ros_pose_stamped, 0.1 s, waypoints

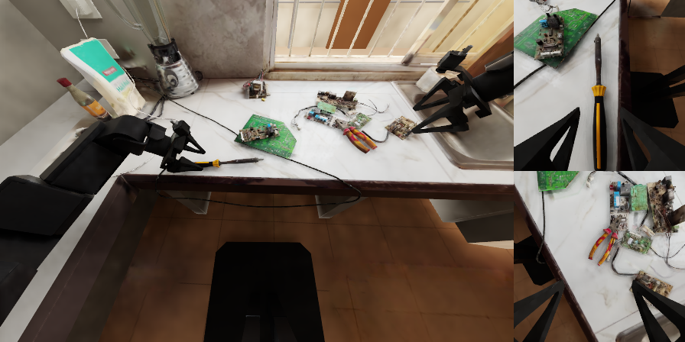R 538 -392 146, 21 37 -91, 87 -50 0, 100. L 474 209 42, 6 -70 -71, -100 -7 -1, 60. Base. Camera 220 27 402, 51 2 -86, 1 -100 -1
right_pose: {position: {x: 0.5380, y: -0.3916, z: 0.1461}, orientation: {x: -0.845, y: -0.488, z: -0.189, w: 0.108}}
right_gripper: {position: 0.0995}
left_pose: {position: {x: 0.4744, y: 0.2085, z: 0.0421}, orientation: {x: 0.677, y: -0.630, z: 0.281, w: 0.257}}
left_gripper: {position: 0.0599}
base: {forward: 0.0000, left: 0.0000, turn_left: 0.000}

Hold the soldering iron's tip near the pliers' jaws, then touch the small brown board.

right_pose: {position: {x: 0.5384, y: -0.3919, z: 0.1470}, orientation: {x: -0.842, y: -0.490, z: -0.192, w: 0.115}}
right_gripper: {position: 0.0993}
left_pose: {position: {x: 0.4758, y: 0.2102, z: 0.0368}, orientation: {x: 0.677, y: -0.627, z: 0.282, w: 0.263}}
left_gripper: {position: 0.0604}
base: {forward: -0.0001, left: 0.0001, turn_left: 0.000}
